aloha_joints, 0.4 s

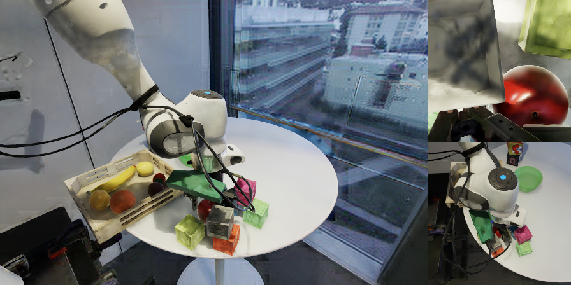R joints -5 21 -10 -135 8 155 -41, 482 -149 32, -3 -2 -100, -35 94 -1, 88. Camera 182 -487 510, 60 63 -48, 72 -69 -1
[-0.091, 0.370, -0.182, -2.357, 0.135, 2.704, -0.720, 1.00]

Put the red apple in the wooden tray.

[-0.117, 0.368, -0.158, -2.366, 0.170, 2.735, -0.755, 0.50]
